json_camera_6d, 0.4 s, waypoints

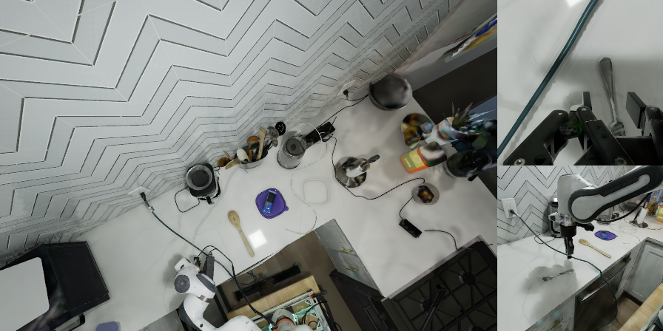R -266 558 1307, 1 24 97, -2 97 -24, 43. Camera 1516, 0 -25 -97
{"arm": {"position": [-0.266, 0.558, 1.307], "rotation": [1.000, 0.013, -0.015, -0.016, 0.970, -0.241], "gripper": 0.043}}

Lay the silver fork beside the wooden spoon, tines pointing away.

{"arm": {"position": [-0.321, 0.588, 1.298], "rotation": [0.974, -0.219, 0.054, 0.226, 0.943, -0.245], "gripper": 0.043}}
